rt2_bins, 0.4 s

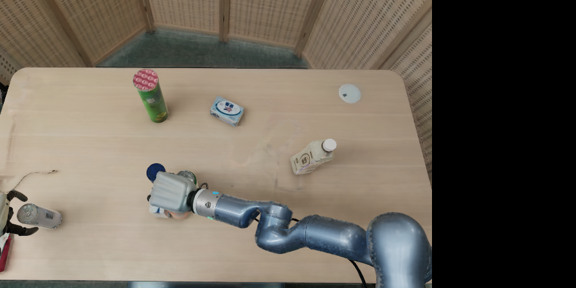R 360 63 136, -20 6 -98, 22 97 1, 65, tips -19 84 126, -35 140 140, -38 86 86, -50 82 73, -63 83 57. L 319 439 122, 22 -36 -90, 85 53 -1, 78, tips -1 77 134, 9 148 142, 18 81 83, 34 79 73, 50 86 61. Camera 216 -49 910, 37 1 -93, 3 -100 0

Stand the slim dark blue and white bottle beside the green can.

0 127 124 159 142 140 129 78 128 128 128 128 128 128 128 128 128 128 128 128 128 128 128 129 127 124 128 127 128 247 127 137 122 130 117 129 128 128 128 128 128 128 128 128 128
